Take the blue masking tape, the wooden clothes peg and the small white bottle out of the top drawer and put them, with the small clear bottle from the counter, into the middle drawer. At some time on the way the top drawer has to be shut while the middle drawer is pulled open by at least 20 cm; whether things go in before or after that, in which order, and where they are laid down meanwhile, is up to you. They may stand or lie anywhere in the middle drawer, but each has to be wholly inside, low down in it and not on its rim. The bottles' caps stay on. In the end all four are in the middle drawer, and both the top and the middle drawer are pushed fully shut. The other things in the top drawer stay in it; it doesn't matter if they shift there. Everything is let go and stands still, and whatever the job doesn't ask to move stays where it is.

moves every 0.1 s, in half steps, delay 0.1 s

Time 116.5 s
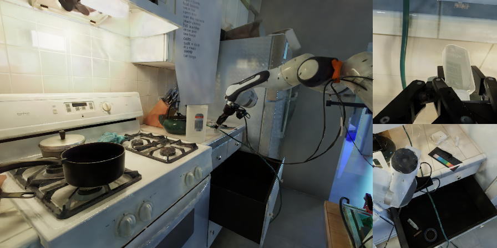C512 R556568543460587529450506413041e627485419

R600552396494504491490
R578604408494504491490
R555642423496504491490
R534668445496502491490
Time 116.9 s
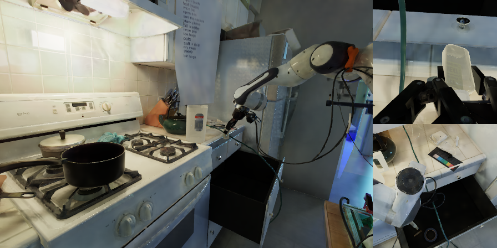C512 R569580531465590525450504414040e632478416

R519680465497502493490
R513686486497502493490
R508690499497502491490
R506692509498502489490
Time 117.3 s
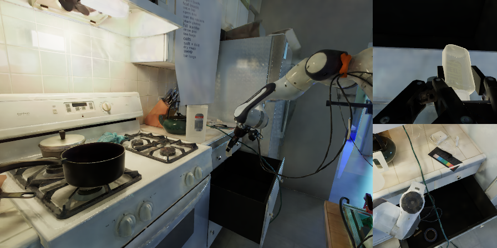C512 R572608523467592520449501414040e631486420

R503690519500502488490
R503692529498500487490
R501694537497498485490
R505694540497498485490
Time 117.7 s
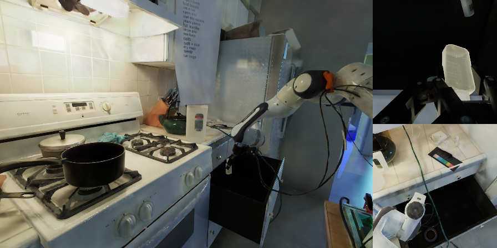C512 R574636520472595516449499414040e627504426

R510696536496500487490
R514684525503502492490
R520674514511504498490
R524652502518504503490
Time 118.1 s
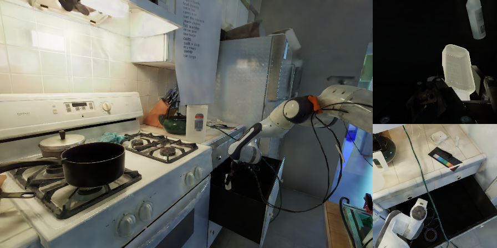C512 R576663520475596513449498414040e625527428

R525634496523502508490
R519610497521502510490
R516594499519502509490
R510574510515502507490
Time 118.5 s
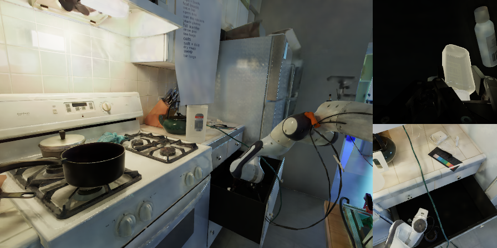C512 R580682516471594521447503415040e627543427

R505562515513500504490
R498544520512500502490
R498532522510498500490
R496520520508498499490
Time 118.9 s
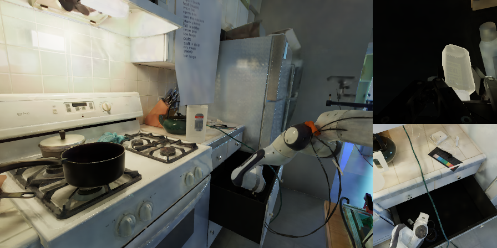C512 R581690515470592523447504416040e629552425

R497510518506498499490
R496506513506498499490
R496504511
R496504509
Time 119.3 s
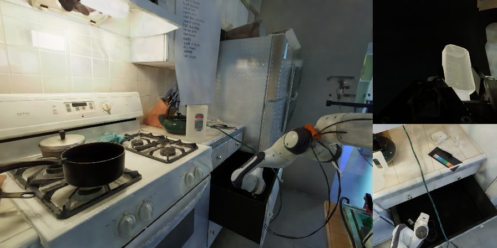C512 R581691517469592525446505416040e629555424

R497504508
R497506506
R497504504
R498502502
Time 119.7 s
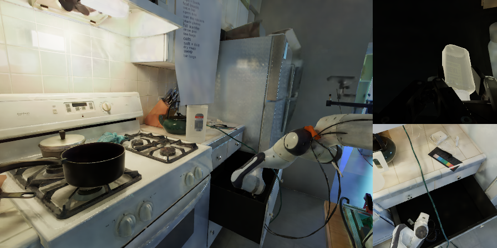C512 R581691518469592526448506415040e629556423

hold
R500498502500502500524
R500498502500502500524
R502498500498502500524
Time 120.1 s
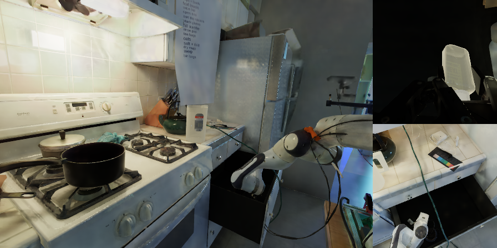C512 R581691518469591526448507415047e629557423

R502500498498502500517
R501500496498502500508
R501500496
R503500496
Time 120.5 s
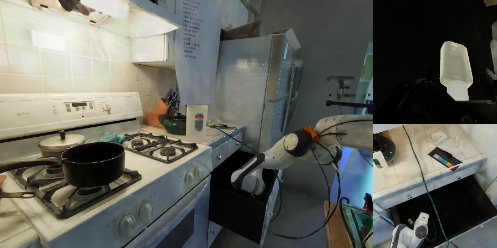C512 R581691518469591527447507415064e629557423

R503500496
R503500496
R503500496
R503500496
R503500496
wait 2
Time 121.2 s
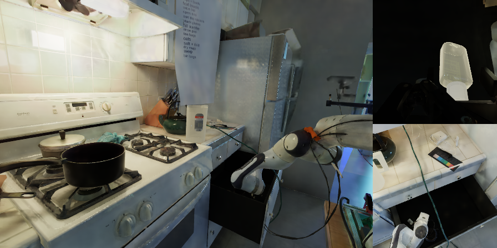C512 R581691518470592526447507416064e629557423

hold
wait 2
R505486497
R507474493
R519446487498500498500
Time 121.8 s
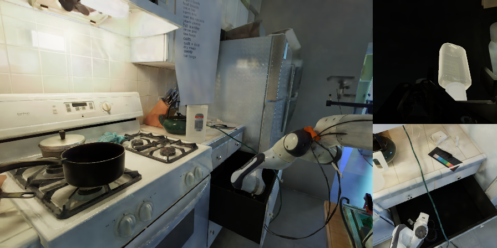C512 R581691517470592526447507415064e629554424

R528422481495500495500
R541394477488498488460
R550374470479496482460
R561346464467494470460
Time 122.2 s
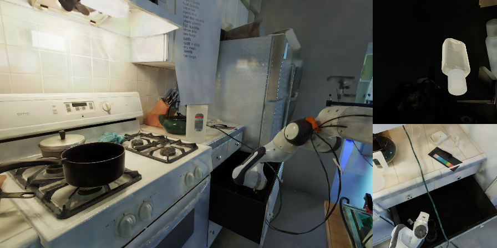C512 R585680518474593525448508415051e628540427

R569326456457494460460
R574312450456494453460
R575306445458494452469
R585324426473496460479
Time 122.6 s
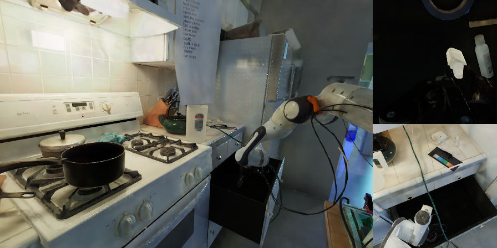C512 R597656516495600505451502413012e624514427

R593346411487496471489
R605380391504498489500
R615402372516500501500
R618422375513500508500
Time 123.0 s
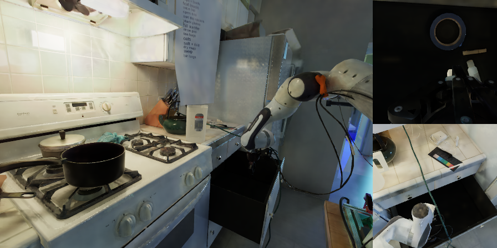C512 R613635508507600505450508414000e624492421

R619436373504498513500
R614458388489494516500
R605472411482492521500
R577504437488492522500
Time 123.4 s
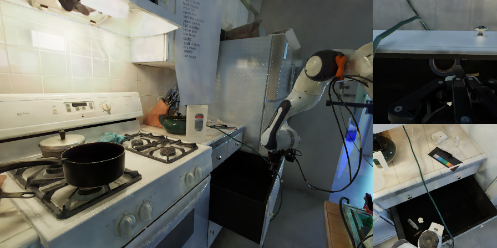C512 R636630490504600502446504416000e635477416

R552532450494492521500
R507576463513492521500
R474612473529494519500
R452634485540494517500
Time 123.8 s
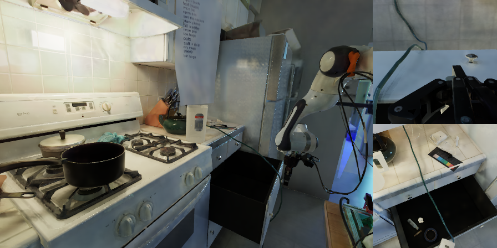C512 R647636481496600503445501416000e648478418

R445644490542494514500
R450624509533494510500
R455600524523496508500
R456566543515496505500
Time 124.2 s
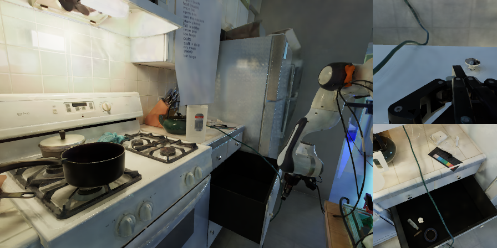C512 R642654474492598518445510417000e653491425

R455540557511494504500
R456522561509494504500
R457516559508494503500
R456514553508494503500
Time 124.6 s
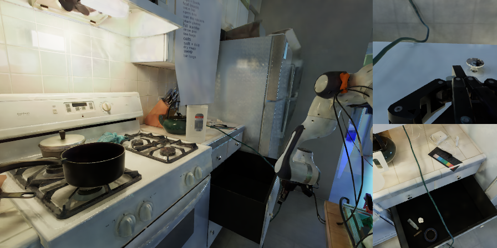C512 R639658477491598520445512417000e653497427

R453516546506496503500
R444518549505496505500
R435518555507496507500
R410516571508496510500
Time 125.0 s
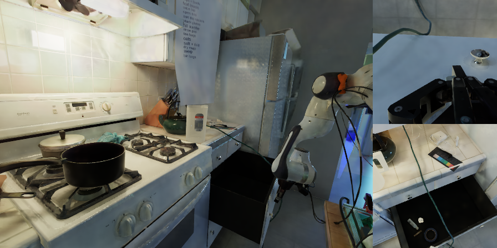C512 R634658481490597522446514417000e650498428

R389516584508498512500
R359514603509498516500
R335512616511498518500
R321512624513496521500
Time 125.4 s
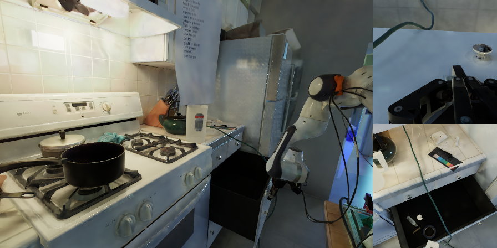C512 R624658488487596524447514417000e646502429

R318512628515496521500
R321512626515498521500
R325512623513498521500
R328512619513498521500
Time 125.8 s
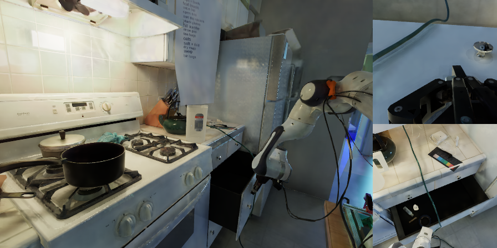C512 R604659501480594529447514416000e639508430

R330510620512498523500
R332510618512500523500
R335510616512500523500
R349510607511500520500
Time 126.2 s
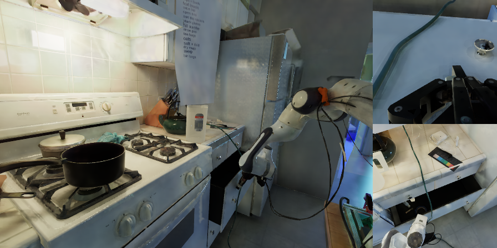C512 R584659513473591532448514416000e631517430

R362510599511500518500
R383510585509500516500
R401510574507502516500
R420510561506502511500
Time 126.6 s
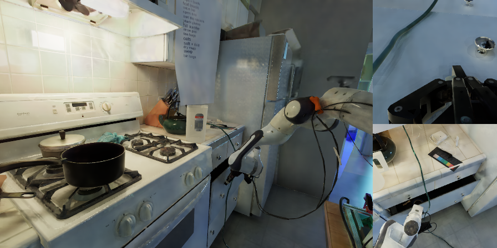C512 R569659523468588535448514416000e625526429

R433510553504502511500
R445510545504502509500
R454510538503502507500
R461508534503502505500
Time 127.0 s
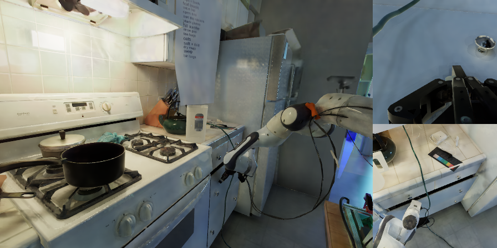C512 R563659527466587536448514416000e622532428

R464508530
R466508528
R469506527503502505500
R469506525503502507500
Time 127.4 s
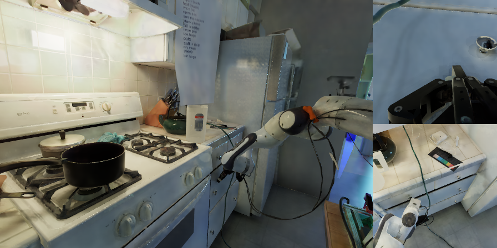C512 R561659529467587536447514416000e620535427

R469506525501502506500
R471506523
R471506523
R472506521
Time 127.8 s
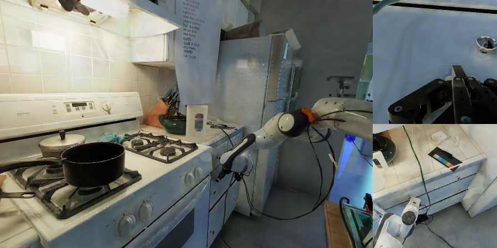C512 R559659530466587536447514416000e619537426

R474506520
R476506518
R477504516503502505500
R477502514503500505500
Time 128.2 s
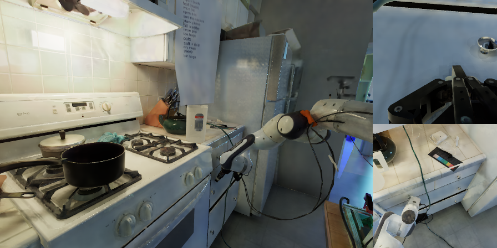C512 R559660531467587535447514416000e619538425

R475502514503500505500
R475502514503500507500
R475502514503500507500
R475502514503500507500
R475500514503500507500
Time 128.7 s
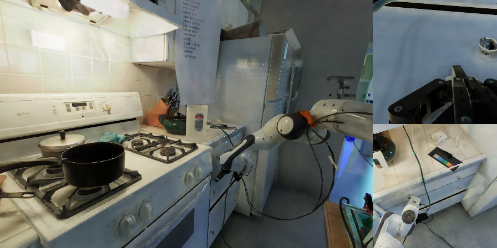C512 R559660531467587536447514416000e618539425

R484498507503500507540
R491496503503500507540
R512486488503500507540
R533478474503500507540
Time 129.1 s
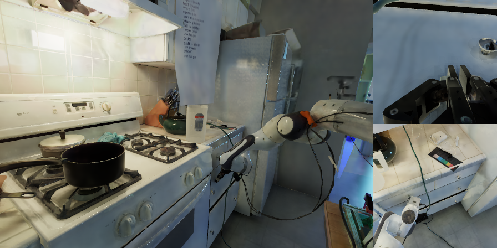C512 R559660531467587536447514417022e619537426

R560454448498500500540
R578432427491500492540
R581408413487498483540
R581390403484498479539
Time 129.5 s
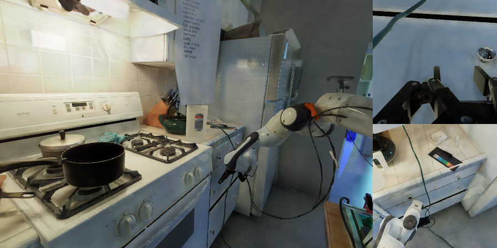C512 R567657527469588537445515418054e622528428

R572392403484500479529
R562400406483502481520
R543426418484502485511
R529446432486502489500
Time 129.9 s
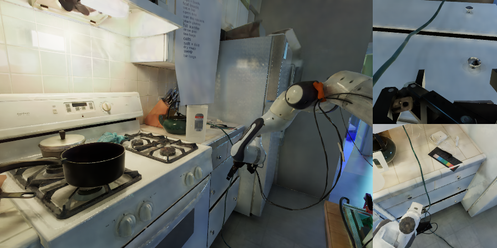C512 R579642517479593532446516417088e622505425

R511468451491500494500
R498484467492500499500
R487494479
R482498489
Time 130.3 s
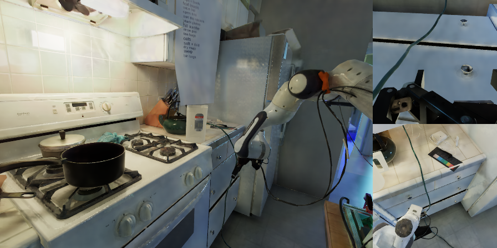C512 R583638512483594529446516417088e621497423

R479498492
R477496494
R478496498
R484496501
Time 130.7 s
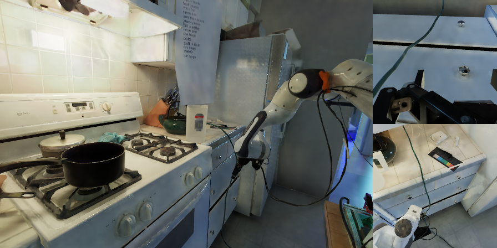C512 R582638510482594528445514418088e621496422

R491498504
R497500506
R499502506
R499504504
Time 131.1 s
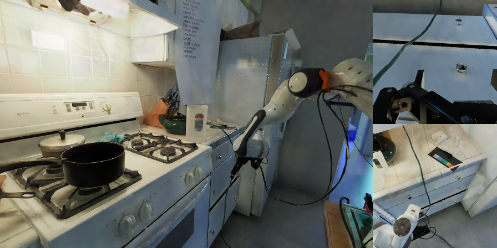C512 R581637510482595527446514417088e620495422

R499504504
R499504504
R500504502
R500504502
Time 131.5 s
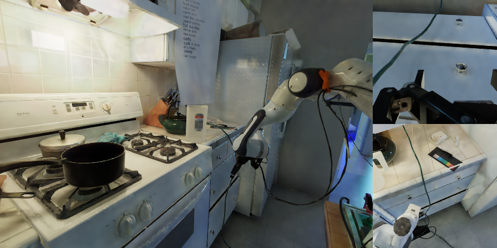C512 R581637511482594527446514417088e620495422

R500506502
R500506502
R500504502
R500504502
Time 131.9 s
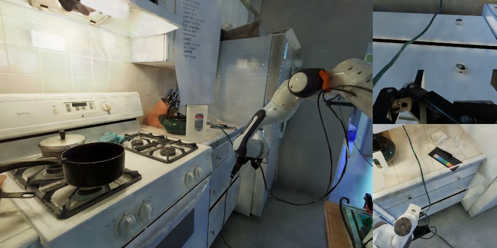C512 R581637511482594527446513417088e620496422

hold
hold
hold
hold
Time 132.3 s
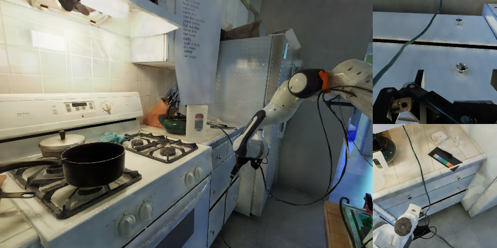C512 R581638511481594527446513417088e620496422

hold
hold
hold
hold
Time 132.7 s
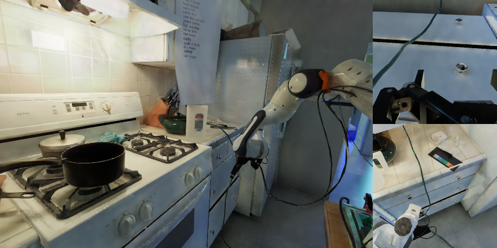C512 R581638511481594527446513417088e620496422

hold
hold
hold
hold
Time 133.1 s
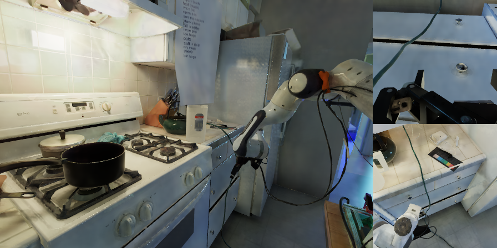C512 R581638511481594527446513417088e620496422

hold
hold
hold
hold
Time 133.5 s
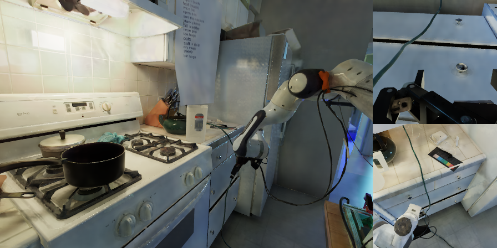C512 R581638511481594527446513417088e620496422

done
